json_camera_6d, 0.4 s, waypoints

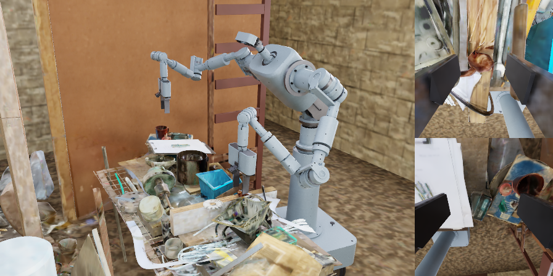R -251 -173 2298, 0 94 34, -31 -32 89, 88. L 140 208 1629, -1 94 35, -49 -31 82, 61. Camera 896, 0 -94 -34
{"right": {"position": [-0.251, -0.173, 2.298], "rotation": [-0.950, 0.108, -0.294, -0.313, -0.324, 0.893], "gripper": 0.088}, "left": {"position": [0.140, 0.208, 1.629], "rotation": [-0.874, 0.160, -0.460, -0.486, -0.311, 0.817], "gripper": 0.061}}

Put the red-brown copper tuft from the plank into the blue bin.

{"right": {"position": [-0.249, -0.173, 2.296], "rotation": [-0.951, 0.105, -0.290, -0.309, -0.328, 0.893], "gripper": 0.088}, "left": {"position": [0.142, 0.229, 1.636], "rotation": [-0.874, 0.170, -0.456, -0.487, -0.301, 0.820], "gripper": 0.021}}
